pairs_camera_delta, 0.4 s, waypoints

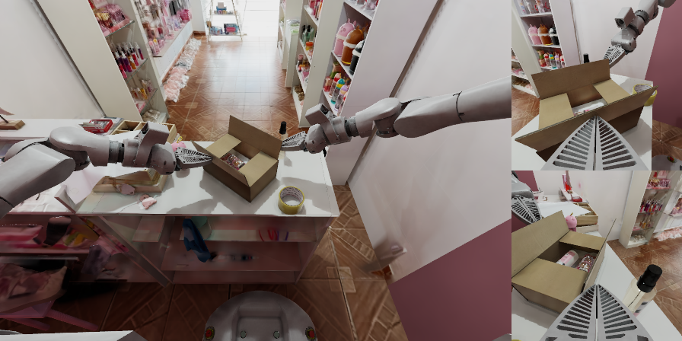R 89 -87 749, -75 15 65, 37 -72 59, 0. L -154 -35 674, 77 5 63, 43 69 -58, 0. Base. Head 0 48. Camera 624, 0 -67 -74

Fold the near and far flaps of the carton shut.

R: position x=-6 y=-1 z=-12 rotation rx=+0.1 ry=-0.1 rz=+0.1 grip=+1 | L: position x=+15 y=-11 z=+9 rotation rx=-0.1 ry=-0.6 rz=-1.1 | base forward=+0 left=+0 turn_left=+0.1 | head pan=+0.0 tilt=-0.4
